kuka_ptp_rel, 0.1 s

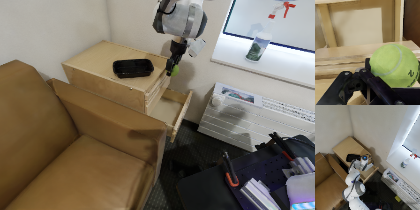R joints 47 52 -42 -100 54 136 -66, 661 116 76, 7 7 -99, -66 75 1, 65. Camera 59 438 504, 65 -28 -71, -34 -94 6

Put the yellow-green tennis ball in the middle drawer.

PTP_REL {A1 -0.73, A2 0.46, A3 0.90, A4 -0.18, A5 0.40, A6 0.78, A7 -1.25}
GRIP(24.7)
